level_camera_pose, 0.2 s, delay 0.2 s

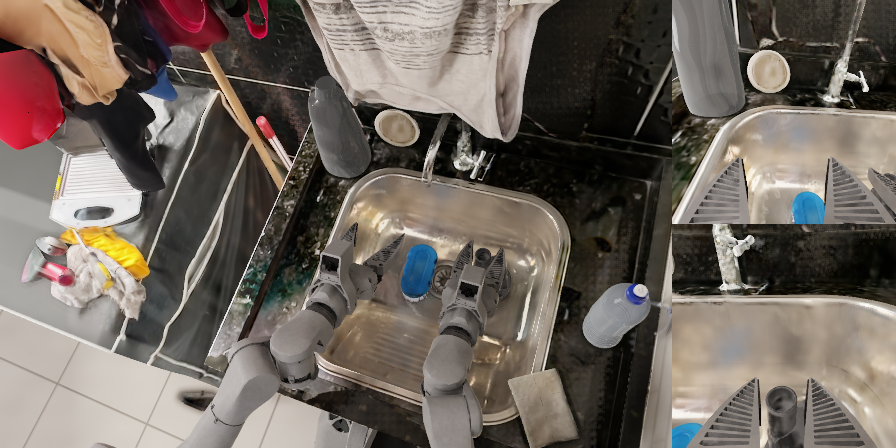R 87 1069 420, 31 45 84, 93 1 -36, 53. L -124 971 434, 35 50 79, 93 -8 -36, 91. Camera 1197, -19 88 43, 98 21 0
R522767355531545584593501464053 L469743359535550579593492464091

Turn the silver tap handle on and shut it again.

R519749361527540588596500471014 L469743358535550579593492464093
